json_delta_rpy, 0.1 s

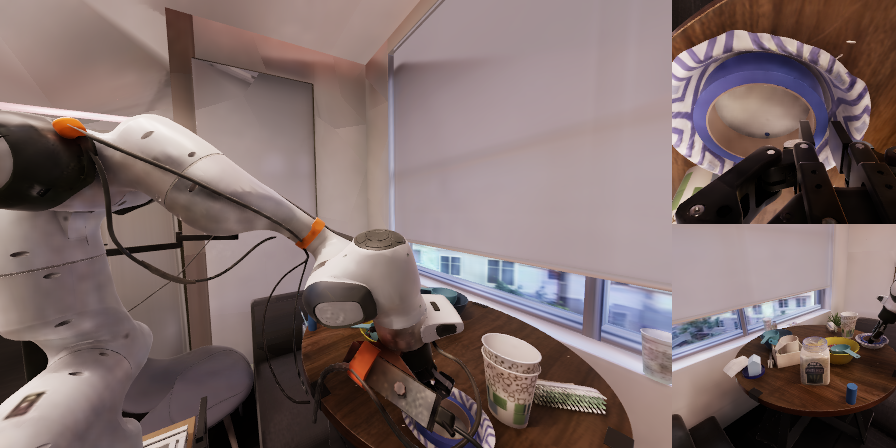R 526 -177 43, 36 11 -93, -29 96 -1, 18. Camera 216 -455 401, 43 90 -7, 90 -44 -2

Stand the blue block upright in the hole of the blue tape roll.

{"arm": {"position": {"x": -3.9, "y": 14.3, "z": 10.2}, "rotation": {"roll": -0.1, "pitch": 0.3, "yaw": 0.2}, "grip": 0.30}}
